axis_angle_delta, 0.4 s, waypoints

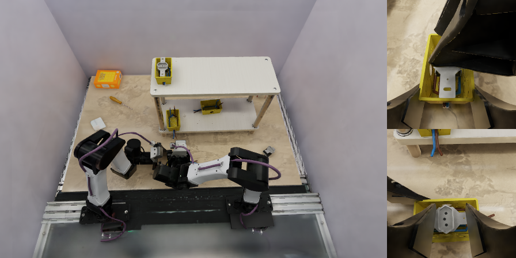R 221 -13 79, 92 -4 -39, -4 -100 1, 43. L 213 25 30, 2 -98 -19, -100 -2 2, 60. Camera -166 -26 983, 50 -6 -87, -7 -100 3

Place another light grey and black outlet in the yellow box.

right position: -0.4 0.4 0.4; rotation: 0.17 0.98 -0.09 22.1; gripper: 4.4
left rotation: -0.19 -0.95 -0.26 0.2; gripper: 1.9
